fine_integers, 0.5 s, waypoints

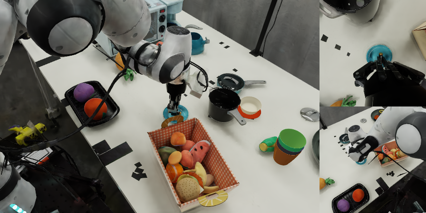R 595 -81 25, 0 -1 -100, -89 -46 1, 14. Camera 56 -538 770, 50 49 -71, 70 -71 0
59523,-8116,2500,26794,-16264,3,1402

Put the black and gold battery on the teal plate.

59879,-8076,2220,26793,-16288,-6,22
